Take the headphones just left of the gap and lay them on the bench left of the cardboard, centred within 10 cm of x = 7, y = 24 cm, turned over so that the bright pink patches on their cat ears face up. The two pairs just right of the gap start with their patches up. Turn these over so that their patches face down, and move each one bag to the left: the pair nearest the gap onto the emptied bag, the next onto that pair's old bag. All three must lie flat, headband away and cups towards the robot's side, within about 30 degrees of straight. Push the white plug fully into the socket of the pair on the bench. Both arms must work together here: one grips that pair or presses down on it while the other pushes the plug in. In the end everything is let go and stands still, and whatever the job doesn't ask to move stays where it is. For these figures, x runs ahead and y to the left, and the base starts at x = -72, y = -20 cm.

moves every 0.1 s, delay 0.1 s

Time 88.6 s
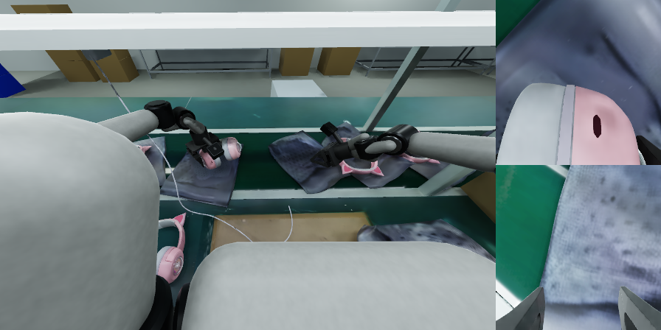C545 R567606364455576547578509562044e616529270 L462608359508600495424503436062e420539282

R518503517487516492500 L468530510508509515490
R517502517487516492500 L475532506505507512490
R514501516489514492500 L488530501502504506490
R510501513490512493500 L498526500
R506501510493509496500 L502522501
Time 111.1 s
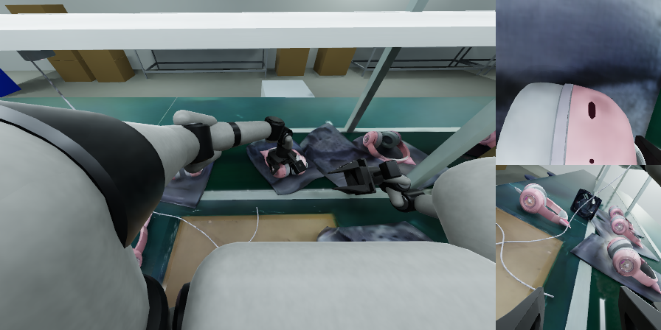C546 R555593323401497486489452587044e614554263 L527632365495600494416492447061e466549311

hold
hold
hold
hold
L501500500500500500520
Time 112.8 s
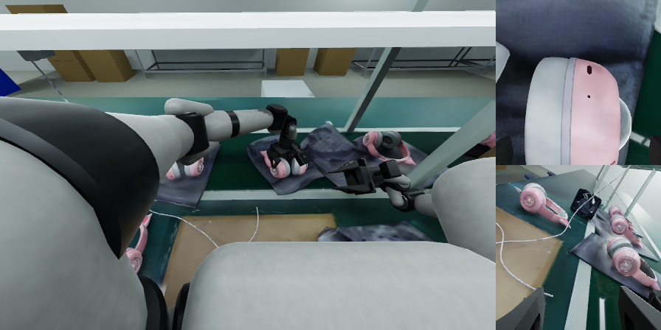C546 R555593323401497486489452587044e614555263 L529620366495600495415493447079e465543311

L499484500e501486499
L499494499e502490500
L499497501
hold
hold
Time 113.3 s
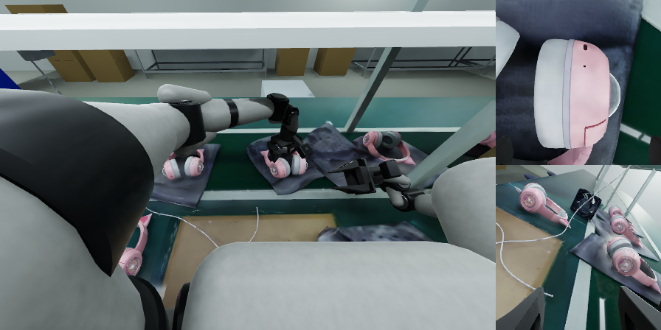C546 R555593323401497486489452587044e614555263 L528614366494600495416492447079e464538311

L502500499
hold
hold
hold
hold
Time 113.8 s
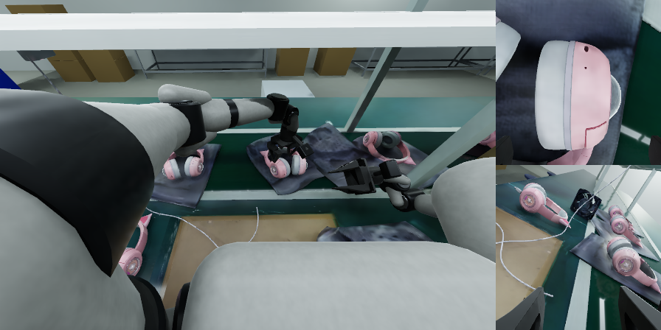C546 R555593323401497486489452587044e614555263 L529614366495600494416493447079e464538311

hold
hold
hold
hold
hold
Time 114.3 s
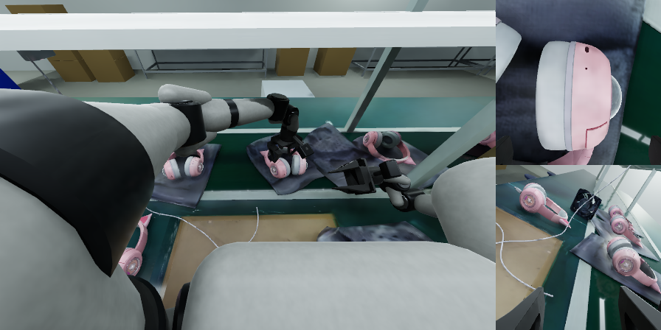C546 R555593323401497486489452587044e614555263 L529614366495600494416493447079e464538311

hold
hold
hold
hold
hold
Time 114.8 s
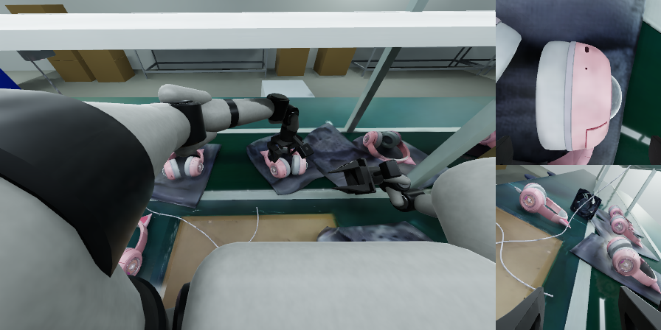C546 R555593323401497486489452587044e614555263 L529614366495600494416493447079e464538311

done
